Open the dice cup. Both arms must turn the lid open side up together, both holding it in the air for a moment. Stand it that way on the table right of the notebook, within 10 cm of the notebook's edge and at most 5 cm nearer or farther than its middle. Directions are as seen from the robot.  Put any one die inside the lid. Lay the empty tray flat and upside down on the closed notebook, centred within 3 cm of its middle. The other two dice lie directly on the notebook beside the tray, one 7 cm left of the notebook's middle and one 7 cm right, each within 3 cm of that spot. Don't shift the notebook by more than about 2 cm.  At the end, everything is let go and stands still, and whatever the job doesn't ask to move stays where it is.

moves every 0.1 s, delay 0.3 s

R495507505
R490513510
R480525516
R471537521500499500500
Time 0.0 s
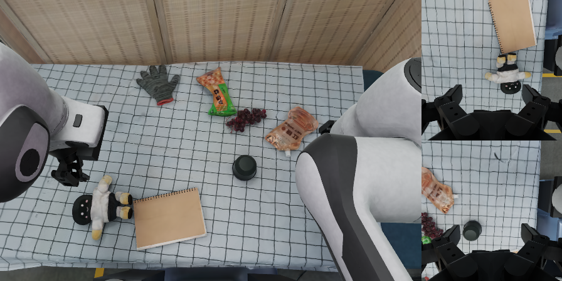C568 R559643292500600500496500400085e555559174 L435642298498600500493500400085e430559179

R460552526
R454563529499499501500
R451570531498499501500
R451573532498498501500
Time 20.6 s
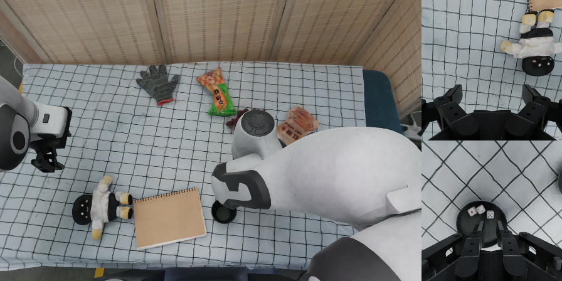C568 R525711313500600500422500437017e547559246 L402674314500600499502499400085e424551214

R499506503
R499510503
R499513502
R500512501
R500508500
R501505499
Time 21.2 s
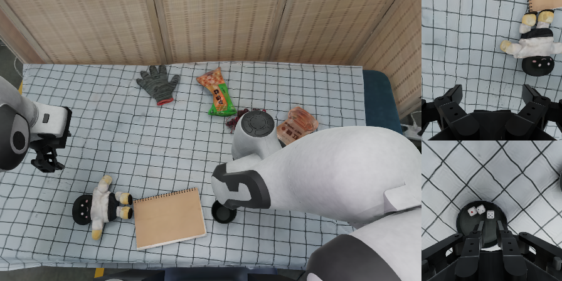C568 R525712313500600500422501437017e547560247 L402674314500600499502499400085e424551214

R501502499
R502501498
R502501497
R502501498
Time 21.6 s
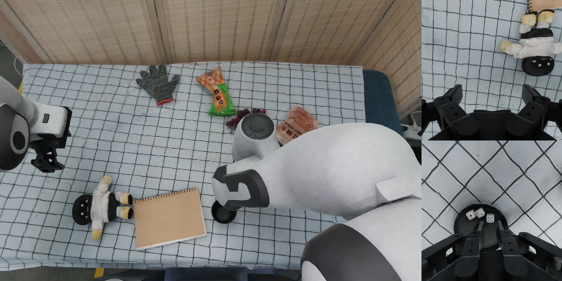C568 R525714313500600500422500437017e546561249 L402674314500600499502499400085e424551214

R501501498
hold
hold
R501500500500500500492
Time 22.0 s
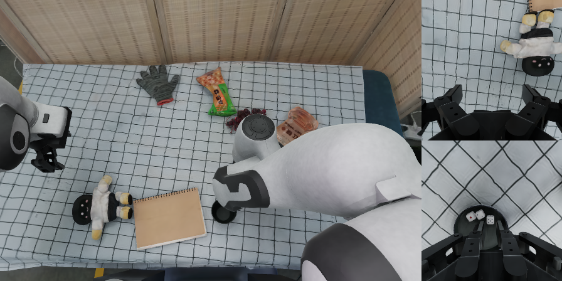C568 R525714312500600500422500437017e546561249 L402674314500600499502499400085e424551214

R501500500500500500492
R501499500500500500494
hold
R500490498
R501481497
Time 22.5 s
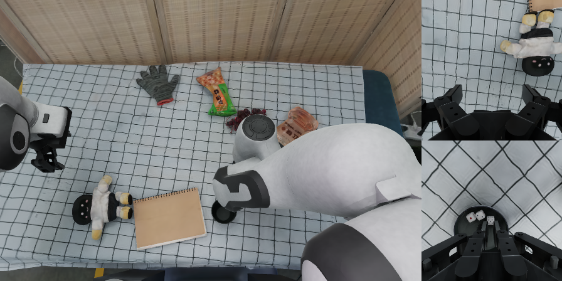C568 R525714312500600500422500437009e547560249 L402674314500600499502499400085e424551214

R486474491500499500500
R472469485
R473474484
R480481485
R492488489
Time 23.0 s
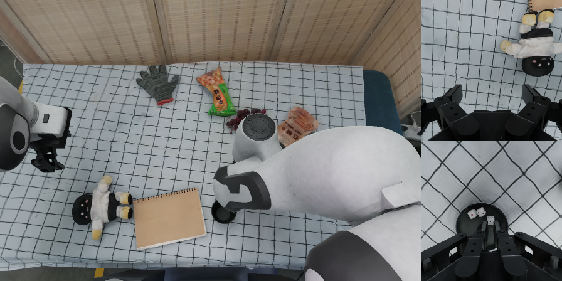C568 R524712312500600502423501437009e547559247 L402674314500600499502499400085e424551214

R500493492497500500500
R502495493497501500500
R502495494497501500500
R501494495
